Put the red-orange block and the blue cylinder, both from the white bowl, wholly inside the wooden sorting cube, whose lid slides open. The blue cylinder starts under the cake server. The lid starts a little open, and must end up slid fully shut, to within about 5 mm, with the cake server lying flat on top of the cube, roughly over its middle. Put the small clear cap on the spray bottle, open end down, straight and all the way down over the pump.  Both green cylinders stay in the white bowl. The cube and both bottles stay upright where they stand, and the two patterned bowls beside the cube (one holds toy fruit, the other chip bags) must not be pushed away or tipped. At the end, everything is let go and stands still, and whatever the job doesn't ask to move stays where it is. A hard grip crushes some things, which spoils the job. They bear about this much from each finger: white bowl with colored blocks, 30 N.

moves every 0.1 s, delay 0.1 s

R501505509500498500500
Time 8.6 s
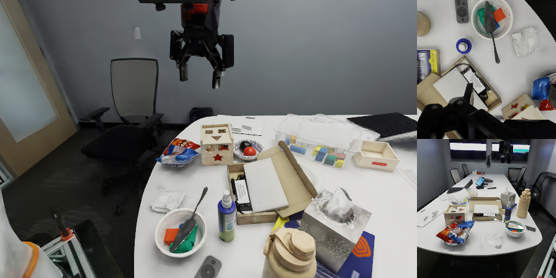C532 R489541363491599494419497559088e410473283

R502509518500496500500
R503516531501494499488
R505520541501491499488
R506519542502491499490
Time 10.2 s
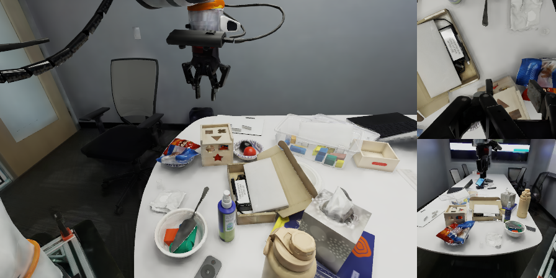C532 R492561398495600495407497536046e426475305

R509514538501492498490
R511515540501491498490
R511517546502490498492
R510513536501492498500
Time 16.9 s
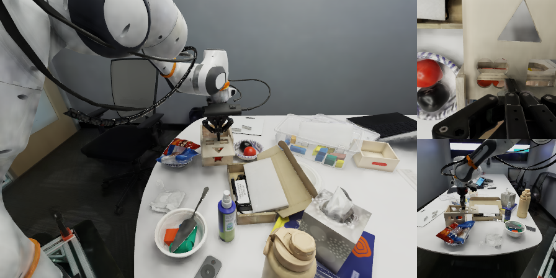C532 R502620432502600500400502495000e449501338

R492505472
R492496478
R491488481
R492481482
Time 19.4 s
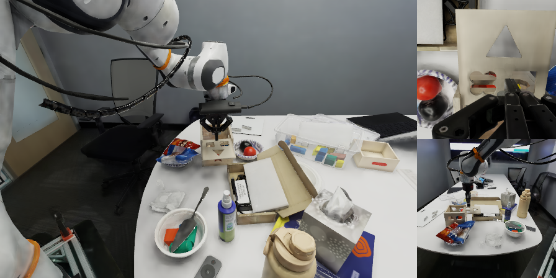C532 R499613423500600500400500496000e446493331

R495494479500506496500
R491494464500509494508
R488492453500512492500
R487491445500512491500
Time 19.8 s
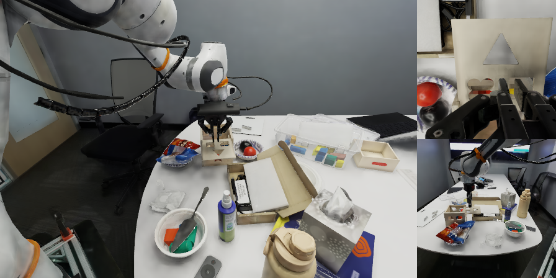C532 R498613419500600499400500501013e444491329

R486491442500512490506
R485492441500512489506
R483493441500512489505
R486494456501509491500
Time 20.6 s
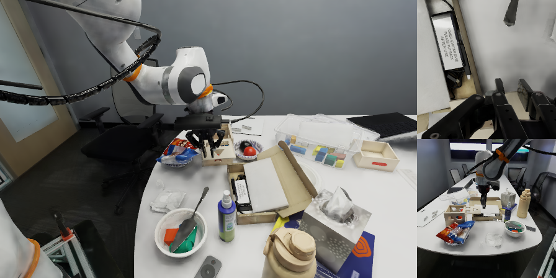C532 R492612393512599495403512520024e432479314

R486498460501508492512
R485500458501509492512
R484503453501511491511
R487502464502509493500
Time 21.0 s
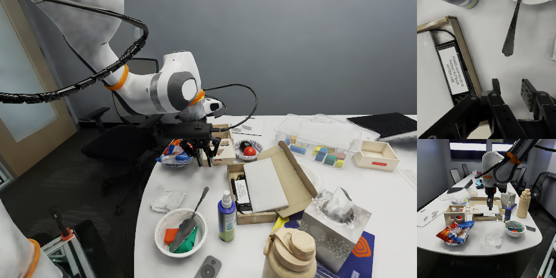C532 R489613381517598491406519528034e428477308

R488507466502509493500
R489510470502508493500
R490513471501508493500
R491513474501507494500
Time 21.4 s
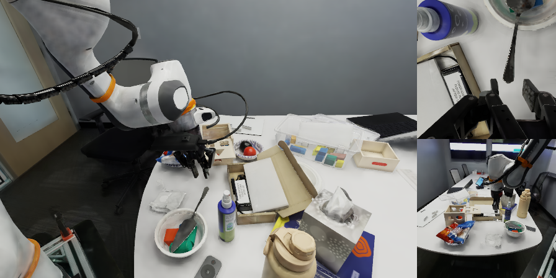C532 R486616371521597488409524535035e425475304

R494509480502506495500
R497509487503505495500
R498508491503504496500
R498509494503503496500
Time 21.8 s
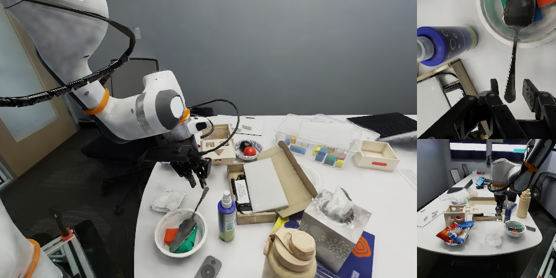C532 R484620366524596485412528539035e425475304

R498510496502503497500
R499511497502502498500
R499512497502502498500
R499513498502502498500
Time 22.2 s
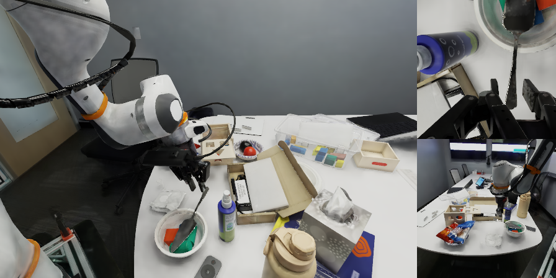C532 R483622364525595485414530541035e426475304

R499510498503502498500
R499507499503502499500
R500505500503501499500
R500503500503501499500
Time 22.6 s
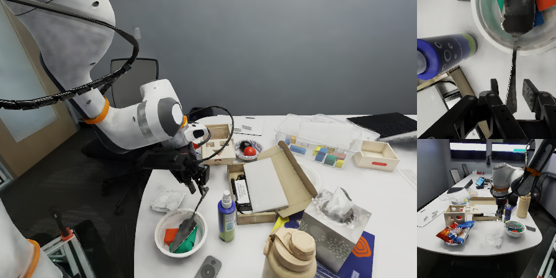C532 R483624364526595484414530542035e427476306

R500502500
R500502500
R499502499
R499502499
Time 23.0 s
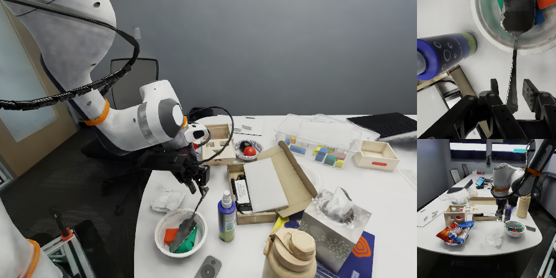C532 R483625364526595486415530543035e428476306

hold
hold
hold
hold
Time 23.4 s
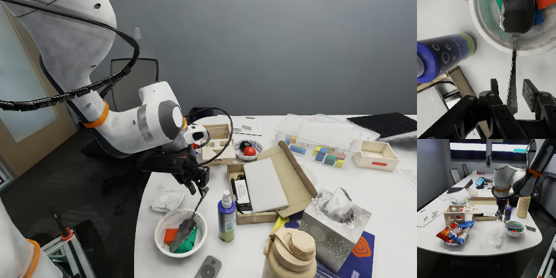C532 R483625363526595486415530544035e428476306

R500507501
R501516501500501500500
R501522501
R501526501
R502525502
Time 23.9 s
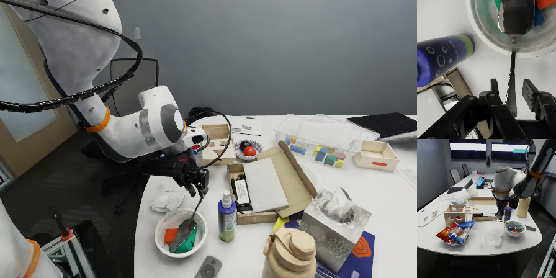C532 R483628363527595487415530544035e430477308

R504521504
R505518505
R505516505
R505511505
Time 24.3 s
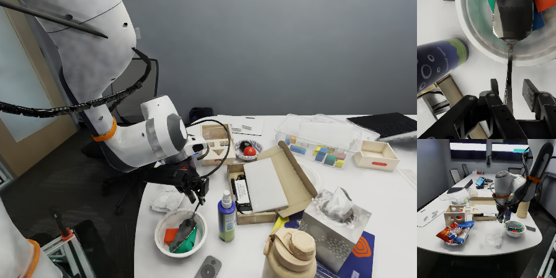C532 R482635362526596486415529545035e434479312

R505507505
R504503506499501499465
R504501505499501499465
R504500505499500499468
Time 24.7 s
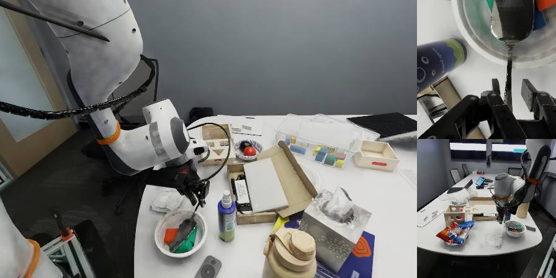C532 R483637362526596486416529545027e436480314

R503500504499500499479
R503500503499500499489
R502500502499500499491
R502500501499500499491
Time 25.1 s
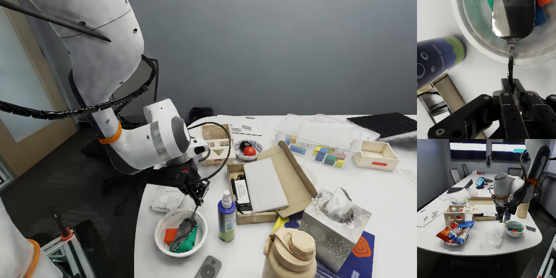C532 R483637364526596487416529545009e436480314

R501500499499500500491
hold
hold
hold
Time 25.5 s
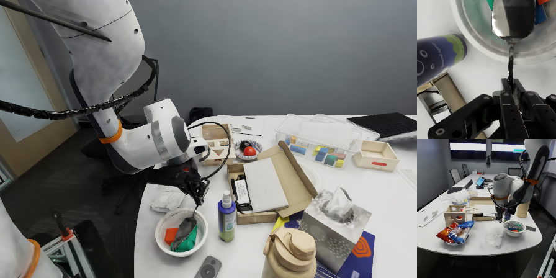C532 R483637364526595486416530545009e436481315

hold
R500492499
R500484499
R500475500
R499466501
R499455504
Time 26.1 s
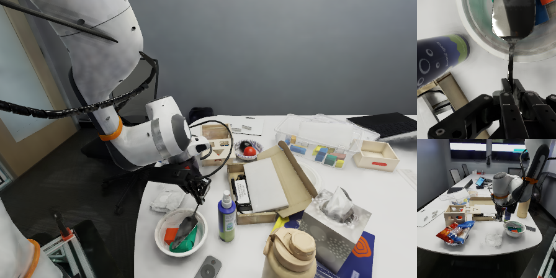C532 R484635364526595485416530546009e435480313

R498448505
R498450504
R497455503
R496469500
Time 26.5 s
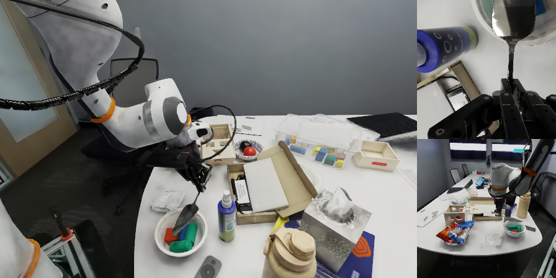C532 R486623367526595485416530546009e429476307

R495482498
R495491496
R494495495
R494496495
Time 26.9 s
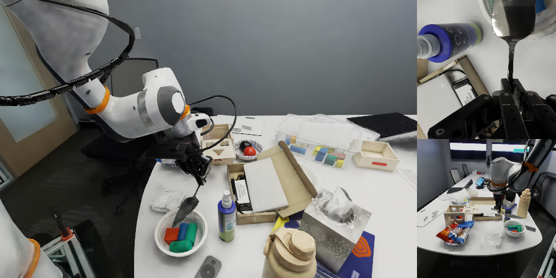C532 R486618367527595486417531546009e425475304

R494496496
R495495496
R497495497
R499496497
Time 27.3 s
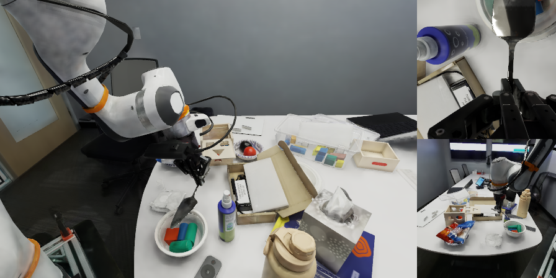C532 R485617367526595486416530545009e425475303

R500498498
hold
hold
R502501500
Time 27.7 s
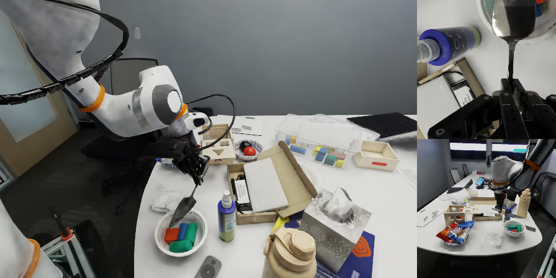C532 R484616366526595486416530545009e423474301

R502501501
R501501501
R501501502
R500501502
R500501502
R501501502
R502488506501499501491
R504474511501498502491
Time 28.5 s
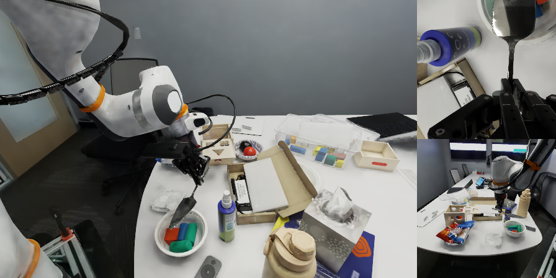C532 R484616366526596486416530545009e423474301

R508468523502497503491
R511466533503496504491
R512469539503495505491
R508479531501496504491
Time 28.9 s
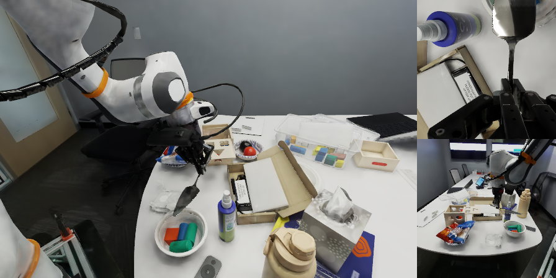C532 R487609372523597490413525543009e422474300

R509487534500496504491
R510494539500496504491
R513498546501496505491
R512501540500497505491
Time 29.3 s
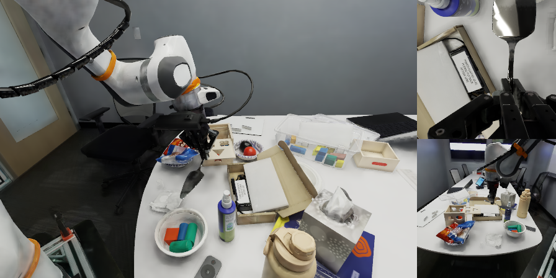C532 R490602382520598494411521540009e423475302

R513503542500497505491
R514504544500496505491
R515504549500496505491
R513504541500497504491
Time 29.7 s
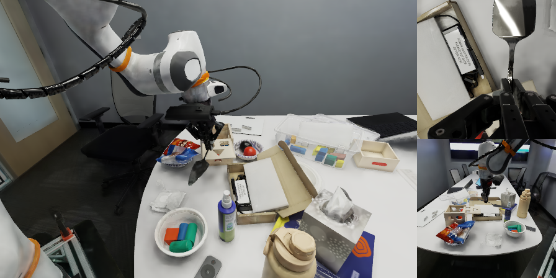C532 R493602393515599496409515537009e428477309

R514505543500497504491
R515506545500497505491
R516506550500496505491
R514506542499497504491
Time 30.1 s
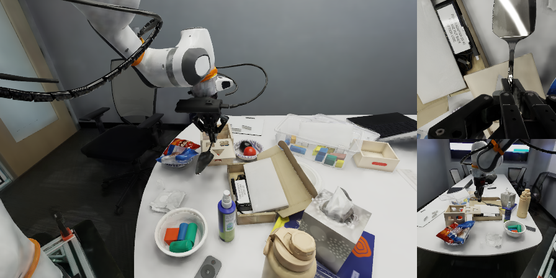C532 R497601404511599499407511535009e433480316

R515508543499497504491
R516509545500497505491
R518509549500496505491
R516509541500497504491
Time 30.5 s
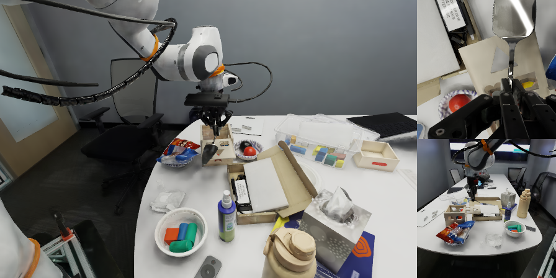C532 R500602416507600500405507531009e439485323

R516516539500497504491
R514521535500497504491
R513523532500498504491
R512521526500498504491
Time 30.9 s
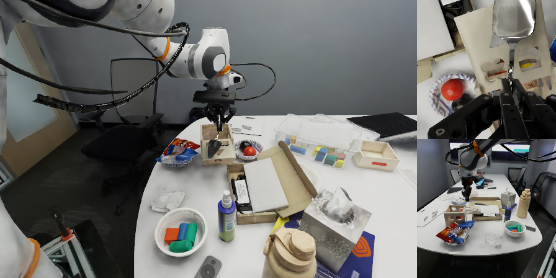C532 R504604426503600502404502528009e444492330

R510521516499499503491
R507520508
R505519503
R503517501
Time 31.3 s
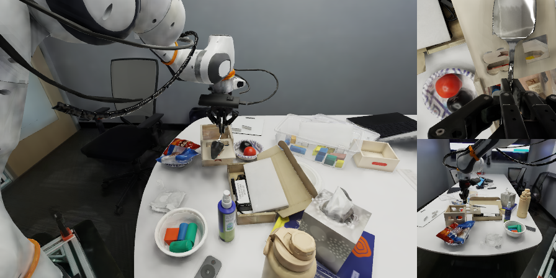C532 R506609430500600502404500526009e448497334

R503513501
R504512501
R504513501
R504514501
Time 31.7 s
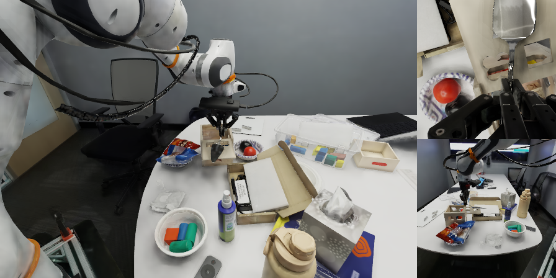C532 R505612429499600501404499526009e448498335

R504516501
R504514501
R504511502
R504508503
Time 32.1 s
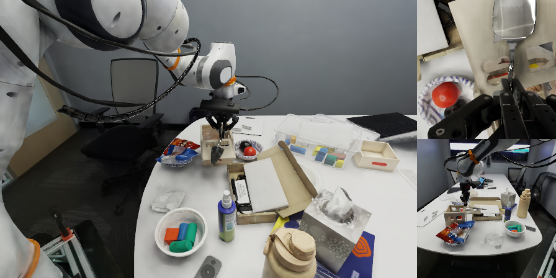C532 R505614429499600500404499526009e449498336

R504507503
R504507503
R503507502
R503505501
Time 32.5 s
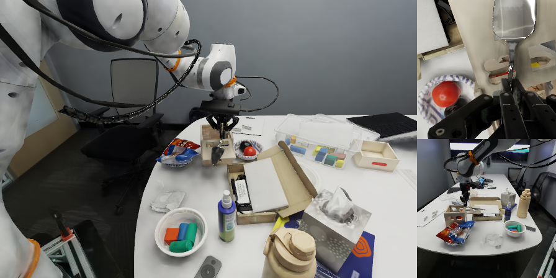C532 R506615429499600501404499526009e449499336

R502503500
R502502499
R501502499
R501502499
R501502499
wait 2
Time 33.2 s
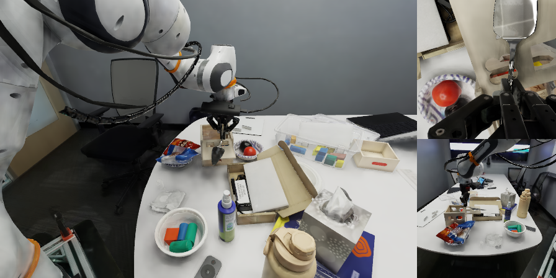C532 R506616430500600502404499527009e450499336

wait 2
R500501499500500499517
R500501499500500500517
R500500499500500500517
R500498500500500500508
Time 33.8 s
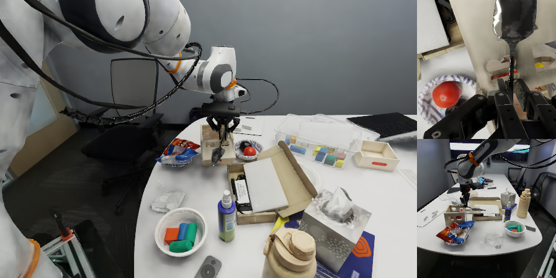C532 R507617429500600502404499527023e450499336

R500496501
R499495502
R499495501
R499495501
R499495501
R499496501
R499497500
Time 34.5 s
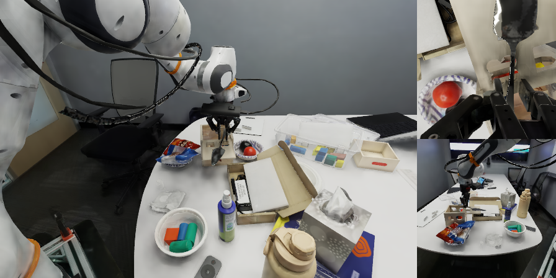C532 R507617430500600502404499527027e450499336

R499486499
R499475499
R494470486497506501500
R487469473494512502500
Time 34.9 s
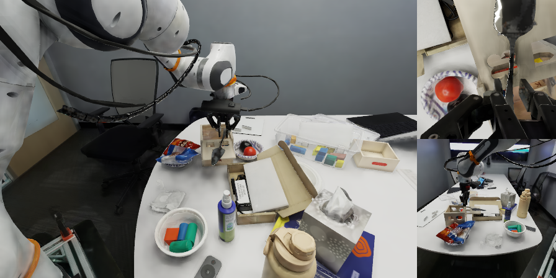C532 R507613430501600503404500527027e449498335

R485477471494513503500
R481486462494515503505
R478494455494516503500
R474498449493518504500
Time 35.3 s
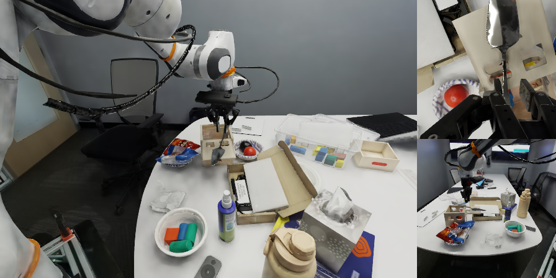C532 R505606424500600499407500538030e445493331

R472499446493519505500
R470498445494519505500
R469497445494519505500
R468496445495519506505
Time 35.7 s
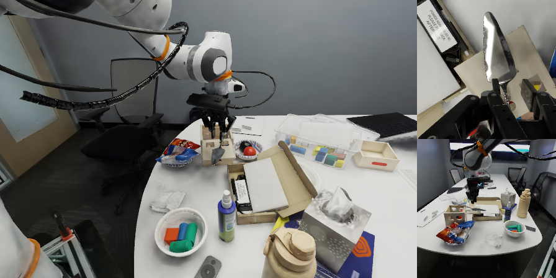C532 R499606411497600493415501552032e441488325

R468496445495520506505
R468496446495520506500
R475497460496515505500
R475497460497514505500
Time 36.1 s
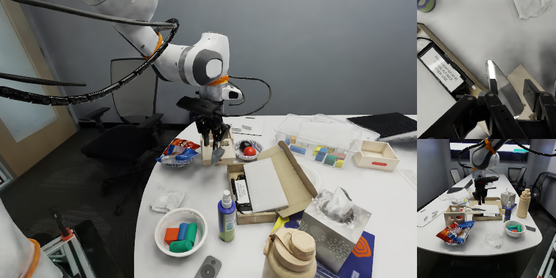C532 R493605397492599490425501566037e437482319

R474497459497516506500
R471498453496518506500
R477497463497514505500
R476498462498515505505
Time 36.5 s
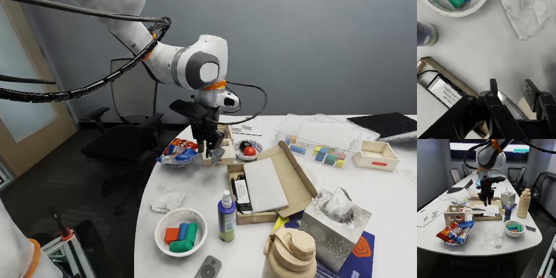C532 R488606387488598488434501575037e433479313

R475498459498516506505
R473500454497518507500
R473502451497520507507
R472503450497521507507
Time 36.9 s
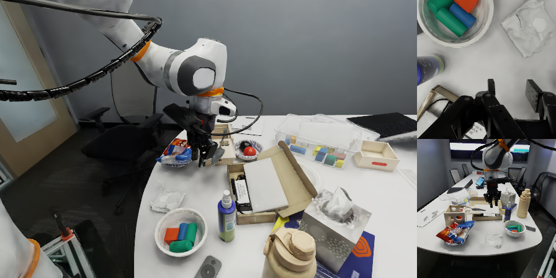C532 R482606376482598487445501584042e429477307

R472503453498520507505
R472506454498520507500
R473509456499521508500
R475511459499520507500
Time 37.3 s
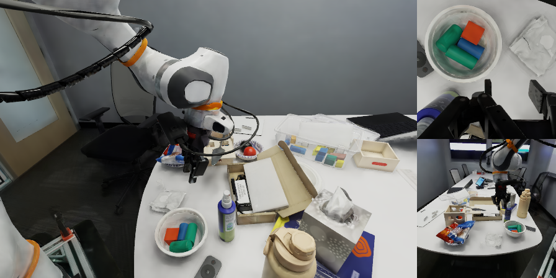C532 R476609363474596488461501592049e426475301

R477517462499520507500
R479522465500520506500
R481524469500520505500
R485531474501519505500
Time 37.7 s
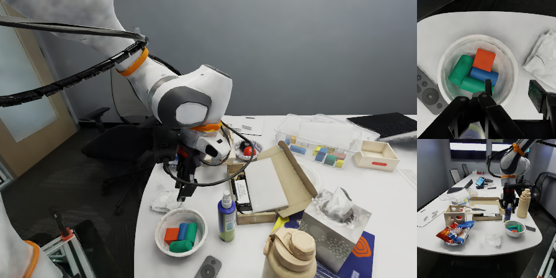C532 R469614351465593491478501598048e424474297

R488533479501518504500
R491533484501516504500
R494531488500513503500
R497524493500509503500
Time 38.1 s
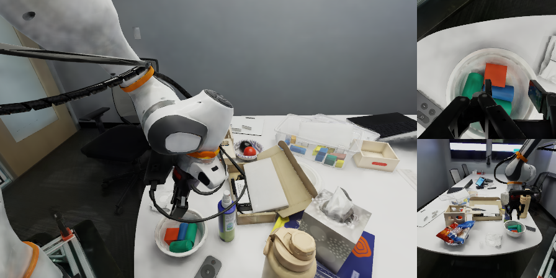C532 R465623345461592497493500600048e426474298

R499521496501507502500
R501519499501506502500
R501518499501505501500
R502517499501505501500
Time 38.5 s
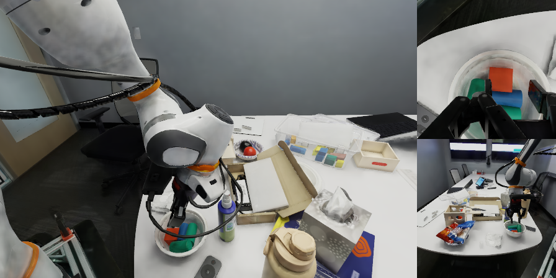C532 R464628343459591499500501600048e430475301

R502516499501504501500
R501515499502504502500
R501514500502504502500
R502513500502503501500
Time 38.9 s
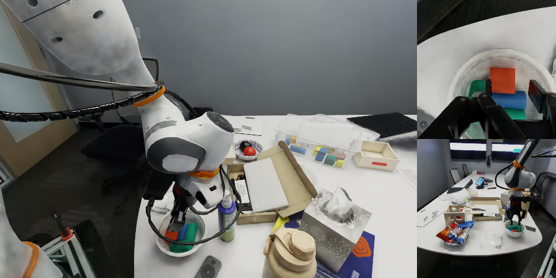C532 R464632343458591500502501600048e432476303

R503510500501503501500
R503508500
R503505501
R504504502
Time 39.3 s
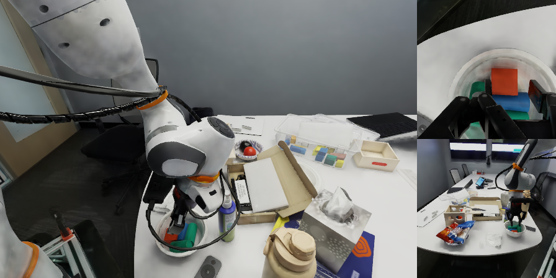C532 R463634342458591500503502600048e434477305

R504504502
R504504502
R504503501
R503503501
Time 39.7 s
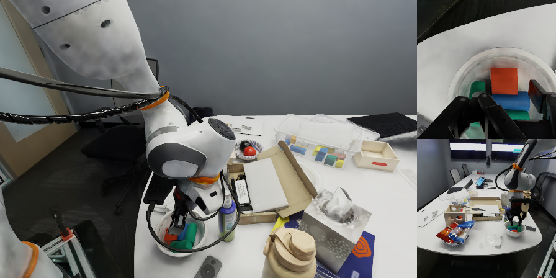C532 R464634342458591501505501600048e434477305

R501502502
R500501502
R499500502
hold
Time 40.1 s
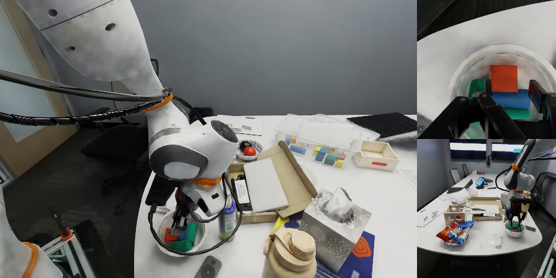C532 R465635342457590502505500600048e435478306

hold
hold
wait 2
R494506499500502500500
R489512499500504500500
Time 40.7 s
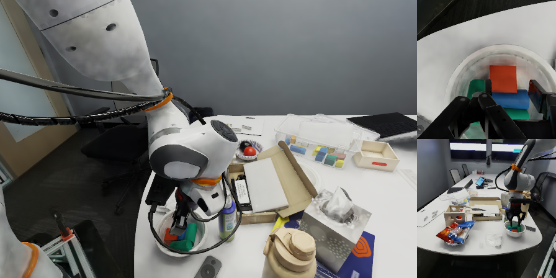C532 R464635343457590502505500600048e435478306

R489512498
R487516496
R488516496500502500500
R489515497
